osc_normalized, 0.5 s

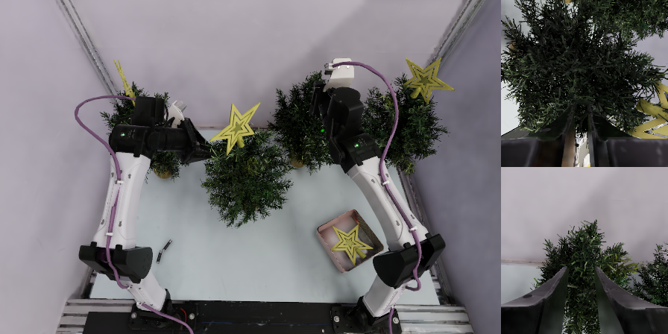R 519 -150 436, 100 4 -6, 4 -100 3, 34. L 365 147 366, 43 -69 -58, 10 -61 79, 12. Camera -82 33 980, 55 2 -84, 2 -100 -1

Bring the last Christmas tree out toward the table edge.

[0.055, -0.027, -0.010, 0.003, -0.008, -0.030, 0.20, 0.000, 0.000, 0.000, 0.000, 0.000, 0.000, 1.00]
